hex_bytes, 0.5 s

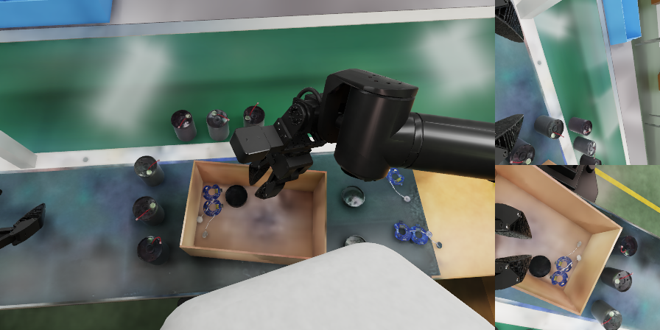R 18 666 219, -37 91 -16, -39 1 92, 21. L -448 643 194, 21 60 77, 96 2 -28, 92. Camera 861, 0 93 38, 100 0 0

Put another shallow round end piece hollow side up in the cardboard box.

6BA79576984C77372BC89800800800800800800000
